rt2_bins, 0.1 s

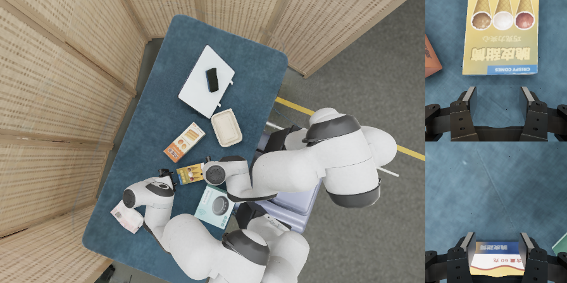R 374 64 54, 6 5 -100, -62 79 0, 45. L 528 192 52, -23 -20 -95, -66 75 0, 45. Camera 401 -17 1098, 2 -5 -100, -91 -41 0

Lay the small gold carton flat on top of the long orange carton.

0 128 128 124 128 128 128 120 128 128 124 128 128 128 120
